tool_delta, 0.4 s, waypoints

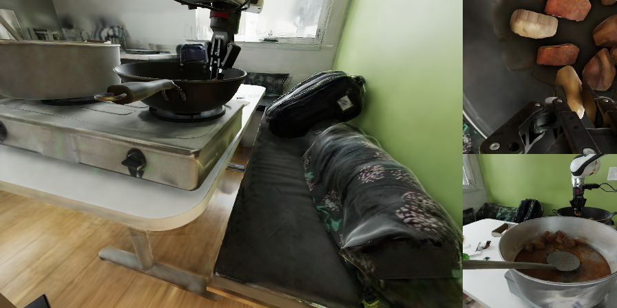R -38 79 571, -15 98 -9, -61 -2 80, 25. Camera 287, 2 50 87, 100 -5 0

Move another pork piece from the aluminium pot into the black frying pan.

R491501514498496497476
